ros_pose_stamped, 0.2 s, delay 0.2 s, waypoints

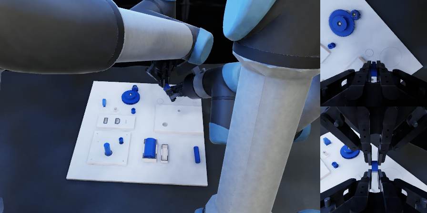R 518 -84 79, 58 43 -69, 59 -80 0, 11. L 549 -61 93, -8 -6 -99, 60 -80 -1, 11. Camera -101 42 717, 65 -9 -75, -12 -99 2
right_pose: {position: {x: 0.5185, y: -0.0835, z: 0.0788}, orientation: {x: -0.874, y: -0.287, z: -0.371, w: 0.123}}
right_gripper: {position: 0.0111}
left_pose: {position: {x: 0.5493, y: -0.0609, z: 0.0933}, orientation: {x: 0.947, y: 0.317, z: -0.049, w: 0.013}}
left_gripper: {position: 0.0111}

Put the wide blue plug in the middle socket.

right_pose: {position: {x: 0.5166, y: -0.0841, z: 0.0807}, orientation: {x: -0.874, y: -0.287, z: -0.372, w: 0.123}}
right_gripper: {position: 0.0302}
left_pose: {position: {x: 0.5499, y: -0.0613, z: 0.0935}, orientation: {x: 0.947, y: 0.316, z: -0.045, w: 0.020}}
left_gripper: {position: 0.0005}
